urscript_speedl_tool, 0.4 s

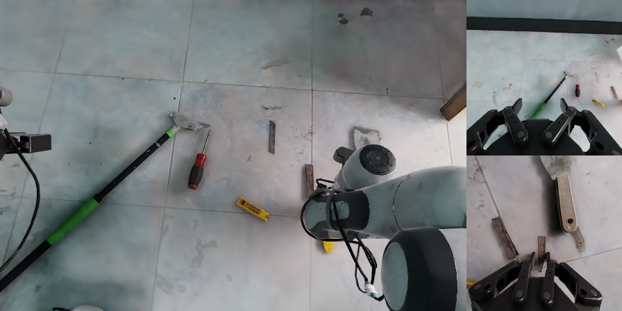R 272 1078 274, 0 100 0, 92 0 -40, 31. L -386 699 305, 5 88 47, 100 -3 -5, 89. Camera 1090, 0 93 36, 100 0 0

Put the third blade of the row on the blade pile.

speedl(in_tool([-0.002, -0.001, 0.001, 0.00, 0.01, 0.00]), a=5) # right
rq_move(212) # right
speedl(in_tool([0.000, 0.000, 0.000, 0.00, 0.00, 0.00]), a=5) # left
rq_move(1) # left
